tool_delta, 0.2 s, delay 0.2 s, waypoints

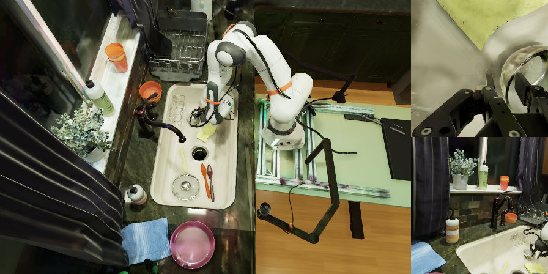R -51 1402 850, -22 97 7, -92 -19 -34, 31. Camera 1221, -1 89 45, 100 1 0

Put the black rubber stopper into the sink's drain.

R498498459500500501499
